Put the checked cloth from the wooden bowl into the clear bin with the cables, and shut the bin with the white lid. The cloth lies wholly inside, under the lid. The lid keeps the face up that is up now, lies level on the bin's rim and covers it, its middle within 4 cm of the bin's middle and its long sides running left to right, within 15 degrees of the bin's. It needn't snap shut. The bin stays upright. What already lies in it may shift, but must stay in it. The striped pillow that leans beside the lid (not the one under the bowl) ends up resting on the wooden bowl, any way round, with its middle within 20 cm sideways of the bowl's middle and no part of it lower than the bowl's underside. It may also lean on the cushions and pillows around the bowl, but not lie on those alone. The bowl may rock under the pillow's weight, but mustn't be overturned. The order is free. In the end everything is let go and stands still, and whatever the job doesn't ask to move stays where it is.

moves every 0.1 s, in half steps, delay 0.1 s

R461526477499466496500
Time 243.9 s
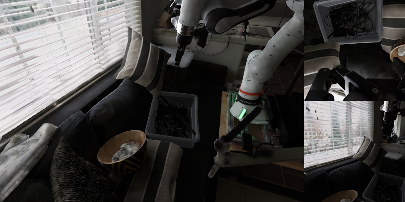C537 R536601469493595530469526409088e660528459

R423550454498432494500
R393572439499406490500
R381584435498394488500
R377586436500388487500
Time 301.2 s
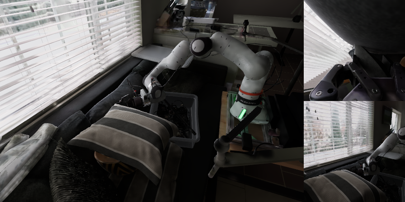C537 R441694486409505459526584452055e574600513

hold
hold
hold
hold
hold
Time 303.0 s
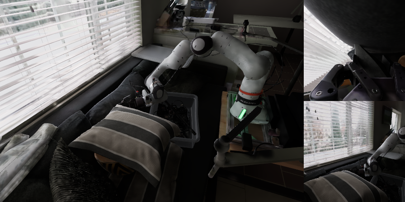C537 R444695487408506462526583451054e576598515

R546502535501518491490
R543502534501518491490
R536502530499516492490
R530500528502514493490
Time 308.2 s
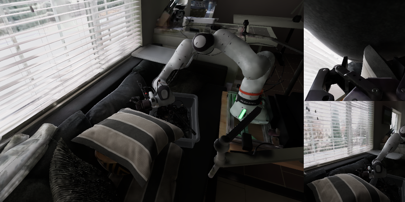C537 R454705495404516476527580446088e579596519

R501500496
R501500496
R501498496
R501498496
hold
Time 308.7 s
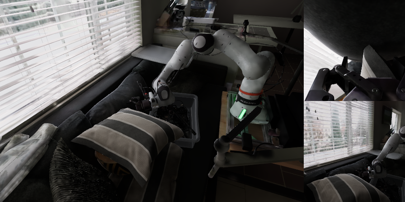C537 R454705494404515475526580447088e579596519

hold
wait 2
R501508502
R501516502
R501516502
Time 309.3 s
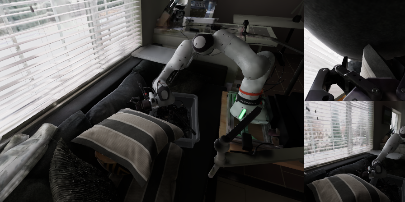C537 R454705494404514475526581447088e579597519

R499522503
R497524505
R497524505
R496524506
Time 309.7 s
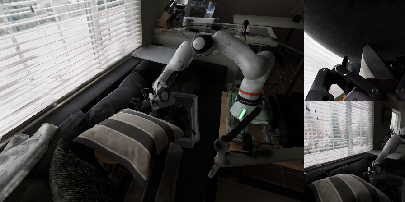C537 R455707494404514475526580446088e578599519

R496524506
R495524504
R495520504
R494514502
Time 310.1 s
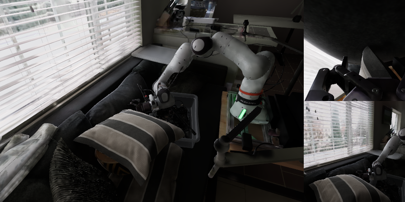C537 R455710494404514475526580446088e578601519

R496510501
R497506503
R497504503
R497504503
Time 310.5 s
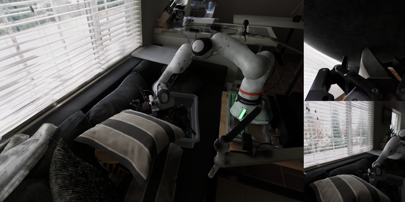C537 R454711494404514475526580446088e578602519

R499504503
hold
hold
hold
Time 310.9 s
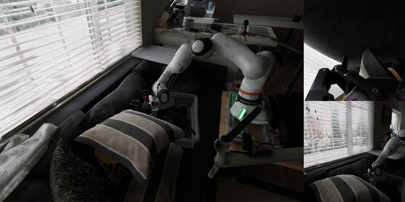C537 R454711494404514475526581447088e578602519

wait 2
R525496506
R551494514
R576488519
R597480524
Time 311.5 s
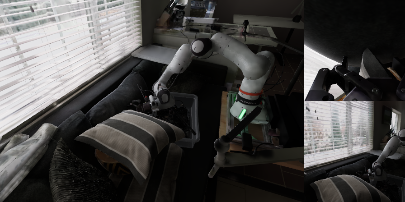C537 R456713495404514475526580446088e578602519

R611464530
R619454534506502500500
R630426547517512501500
R637400557527522499500
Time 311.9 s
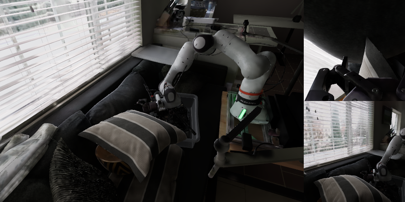C537 R468712500404514476525580445088e583597525

R641374568535532497500
R646358575540538495500
R651354578542540494500
R657356582542540494500
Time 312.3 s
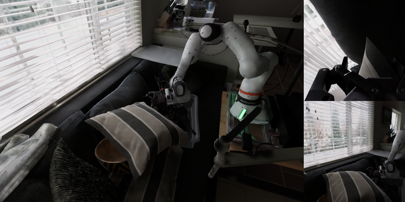C537 R484700512401516494517587453088e593581529

R662374593540542493500
R664388603538544494500e610364476
R665410615534546495495e609394484
R664428622530546494495
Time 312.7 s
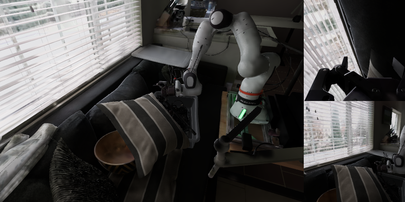C537 R502685528403516518509593466087e605563528

R662452629526546495494
R656470631521546495500
R652482632520546496495e583482521
R648488634518546496500e584492529
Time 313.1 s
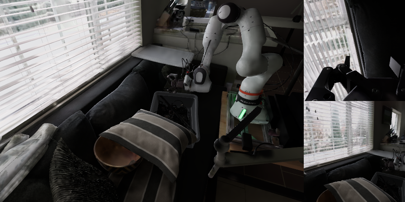C537 R523679549410513541502597474080e617556529

R647490636518548496494
R648494638516548497500
R642498634516548497494
R637502631515548495500e584522537
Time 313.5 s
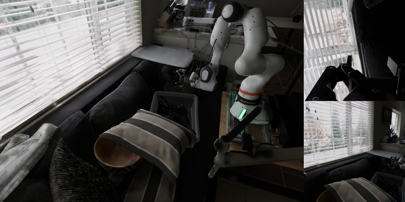C537 R543677573421508561496598482074e627556533

R635504632513548496495e592532541
R635508638513548496500
R626518641512546498494
R614528637511544496500e587564546
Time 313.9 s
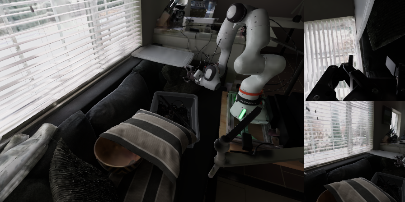C537 R563676594437503578492599490069e637559537

R588546624509538495494e583582552
R574562619505534496500
R553578607503528497495
R535586598501522496500e565614550
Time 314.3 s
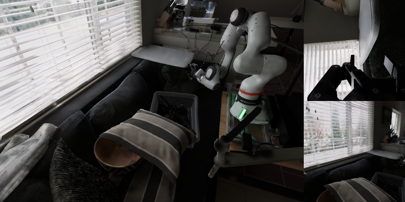C537 R578680613451499587490599496062e646567543

R518570566499516496500e555590536
R508550537498510494500
R503528516498506494500
R499512504498502494500
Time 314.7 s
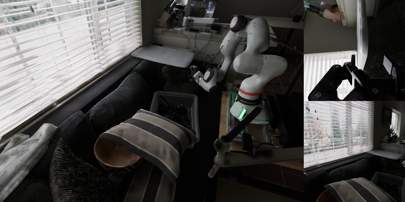C537 R581689623458498591489599498060e651579548

R497504499498500494500
R499500498498500494500
hold
R505502496
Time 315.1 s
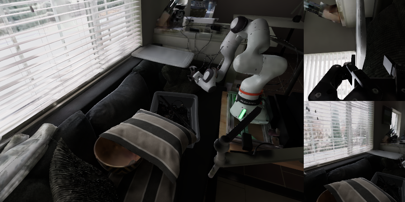C537 R581689624459498591490600497060e652580549

R503504495
R500504494
R497502492
R498500494
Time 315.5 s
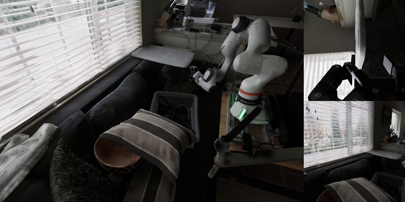C537 R581690624459499591492600497060e654581548

R499498496
R501496497
R502496499
R502496499
R482482458497484499509
R459470415492470496509
